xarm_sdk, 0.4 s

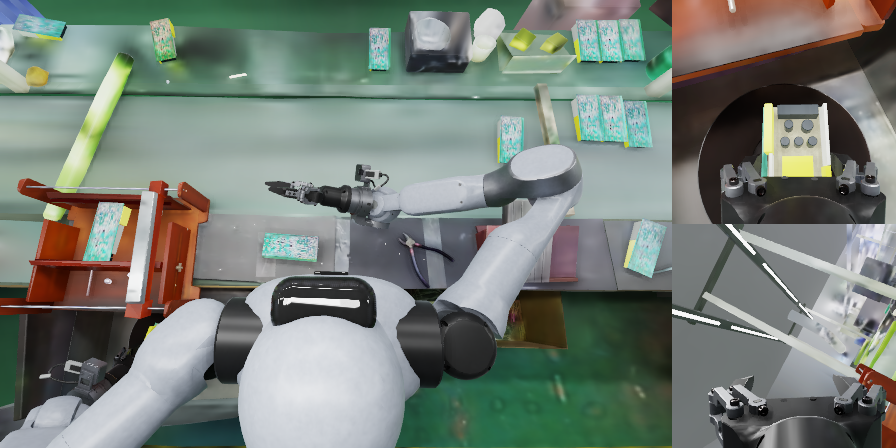R 315 144 269, 4 94 35, 47 29 -83, 89. L -67 512 -45, 37 -13 -92, -29 -96 2, 74. Camera 59 -9 934, 25 0 -97, 1 -100 0
right.set_servo_cartesian([314.5, 144.3, 269.4, -67.1, -25.6, -12.6])
right.set_gripper_position(845)
left.set_servo_cartesian([-67.4, 511.8, -44.7, 178.8, -23.4, -16.5])
left.set_gripper_position(699)

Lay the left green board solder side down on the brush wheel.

right.set_servo_cartesian([314.6, 144.2, 269.2, -67.2, -25.6, -12.6])
right.set_gripper_position(846)
left.set_servo_cartesian([-63.3, 510.7, -62.5, 179.0, -22.8, -17.1])
left.set_gripper_position(570)
